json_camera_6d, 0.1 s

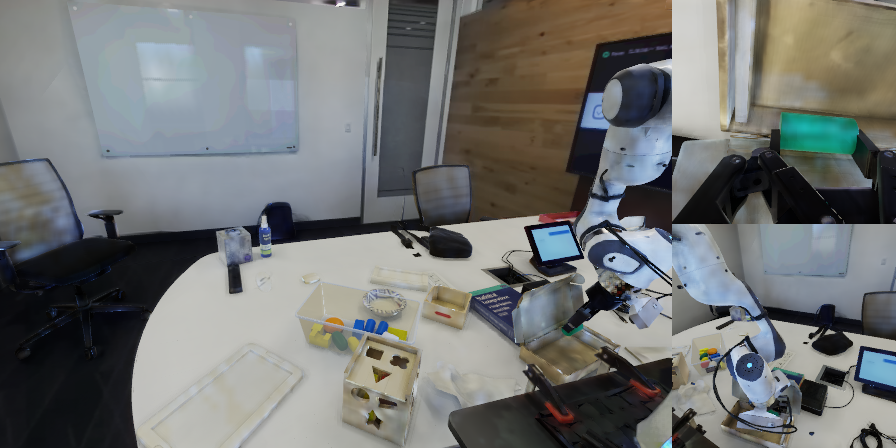R 694 296 959, -21 77 60, -83 19 -53, 61. Camera 679, 2 -93 -36
{"arm": {"position": [0.694, 0.296, 0.959], "rotation": [0.523, 0.611, -0.594, -0.825, 0.188, -0.533], "gripper": 0.061}}

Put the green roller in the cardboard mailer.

{"arm": {"position": [0.696, 0.319, 0.964], "rotation": [0.520, 0.607, -0.601, -0.831, 0.197, -0.520], "gripper": 0.021}}
